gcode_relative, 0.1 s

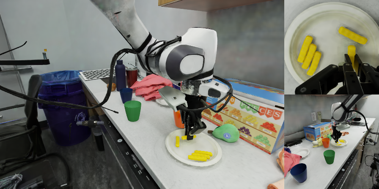R 584 -142 30, 1 1 -100, 52 85 1, 11. Camera 178 -342 357, 63 69 -37, 73 -68 -1

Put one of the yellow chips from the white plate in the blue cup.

G91 G1 X1.5 Y12.2 Z16.7 A0.1 B0.0 C1.3 S0.0
